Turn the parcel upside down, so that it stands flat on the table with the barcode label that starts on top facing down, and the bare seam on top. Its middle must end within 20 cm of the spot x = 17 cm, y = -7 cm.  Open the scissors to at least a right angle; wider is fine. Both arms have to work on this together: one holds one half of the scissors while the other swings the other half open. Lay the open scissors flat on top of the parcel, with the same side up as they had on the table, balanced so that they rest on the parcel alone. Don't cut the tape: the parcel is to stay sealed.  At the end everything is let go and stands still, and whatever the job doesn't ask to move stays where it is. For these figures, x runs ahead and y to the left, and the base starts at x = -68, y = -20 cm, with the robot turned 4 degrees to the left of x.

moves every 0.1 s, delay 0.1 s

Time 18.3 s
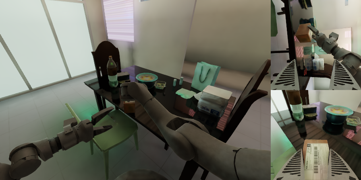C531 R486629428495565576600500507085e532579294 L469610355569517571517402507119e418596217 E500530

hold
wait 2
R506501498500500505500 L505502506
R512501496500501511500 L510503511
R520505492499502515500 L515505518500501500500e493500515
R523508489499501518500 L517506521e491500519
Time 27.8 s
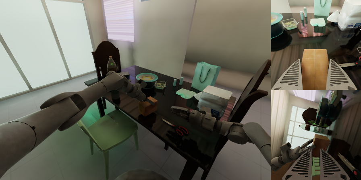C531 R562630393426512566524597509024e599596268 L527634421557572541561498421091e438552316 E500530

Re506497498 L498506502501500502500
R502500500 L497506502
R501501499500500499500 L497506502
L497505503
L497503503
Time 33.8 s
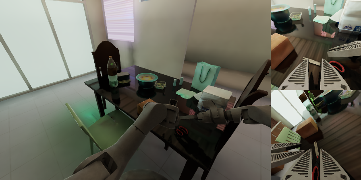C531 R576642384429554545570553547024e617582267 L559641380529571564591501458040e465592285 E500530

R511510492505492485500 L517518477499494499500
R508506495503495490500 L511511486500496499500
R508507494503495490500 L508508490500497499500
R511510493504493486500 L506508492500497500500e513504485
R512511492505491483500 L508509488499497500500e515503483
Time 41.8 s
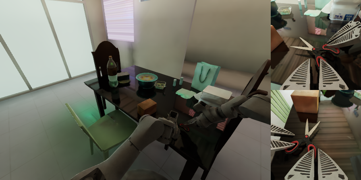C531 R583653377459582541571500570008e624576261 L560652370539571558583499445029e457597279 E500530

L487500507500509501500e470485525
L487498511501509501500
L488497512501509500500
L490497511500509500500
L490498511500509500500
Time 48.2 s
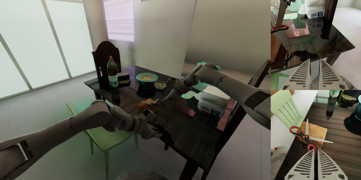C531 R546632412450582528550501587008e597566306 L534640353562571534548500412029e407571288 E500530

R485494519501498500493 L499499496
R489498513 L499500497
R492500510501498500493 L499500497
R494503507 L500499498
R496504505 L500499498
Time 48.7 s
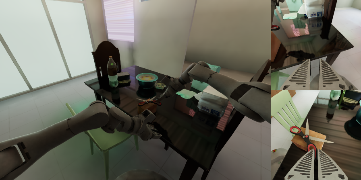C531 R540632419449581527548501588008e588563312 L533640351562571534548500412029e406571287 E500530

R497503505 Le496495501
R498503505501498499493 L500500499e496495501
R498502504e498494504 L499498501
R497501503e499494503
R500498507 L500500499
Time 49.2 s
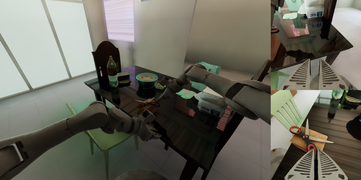C531 R538635420448582526546501589008e585562314 L533640351562571534548500412029e405570287 E500530

R501499505
R499499503
R500498502
R500498502
R501498502
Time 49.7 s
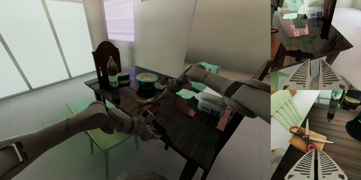C531 R538635421448581526547501588008e584561314 L533640350562571534548500412029e405570287 E500530

R501498502
hold
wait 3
R500502500
R500503500
R500505499
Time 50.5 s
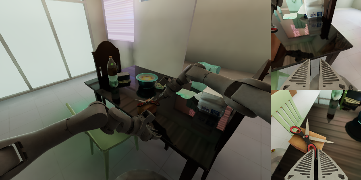C531 R538634421448581527546500589008e584561314 L533640350562570534548500412029e405570287 E500530

R500507499
R500508499
R500509498
R500508498
R500508498
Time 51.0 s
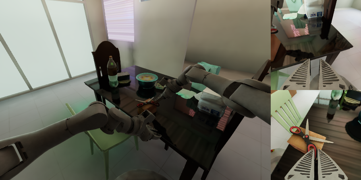C531 R538636422448581527546500589008e583561315 L533640350562570534548500412029e405570287 E500530

R501506498
R500500500
hold
hold
hold
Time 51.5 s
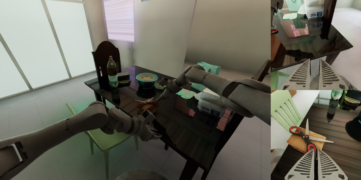C531 R537636422448581527546500589008e582561315 L533640350562570534548500412029e405570287 E500530

hold
R500501499500500500514
R500501499500500500514
R501501499500500500512
R501502499
hold
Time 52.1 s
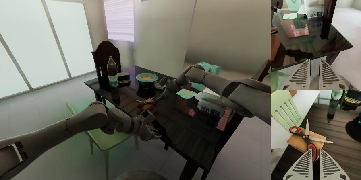C531 R537636422448581527546500589020e582561315 L533640350562570534548500412029e405570287 E500530

hold
hold
R501496500
R501491500
R502484499
R503477499
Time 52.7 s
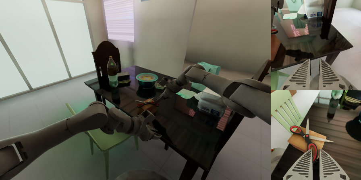C531 R538636421449582527546500589020e584561314 L533640350562570534548500412029e405570287 E500530

R507469499
R509464497
R510464497
R510467497
R506479499
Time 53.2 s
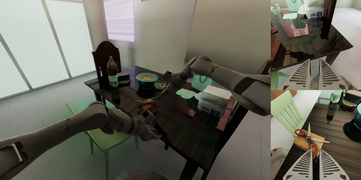C531 R542623419449582526546500589020e591558314 L533640350562570534548500412029e405570287 E500530

R502489501e508493499
R499495501e505495500
R500494503
R499495503
R498496502
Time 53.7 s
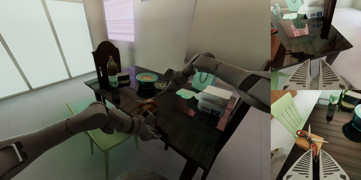C531 R543620419449582526546500589020e594556313 L533640350562570534548500412029e405570287 E500530

R499497501
R499498501
hold
hold
hold
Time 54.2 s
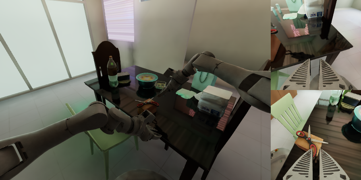C531 R543618419448581527546500589020e594555314 L533640350562570534548500412029e405570287 E500530

hold
hold
hold
hold
hold
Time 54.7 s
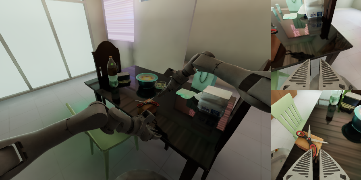C531 R543619419448581527546500589020e594555314 L533640350562570534548500412029e405570287 E500530

hold
hold
hold
hold
hold
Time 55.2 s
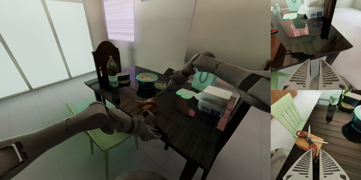C531 R543619419448581527546500589020e594555314 L533640350562570534548500412029e405570287 E500530

done
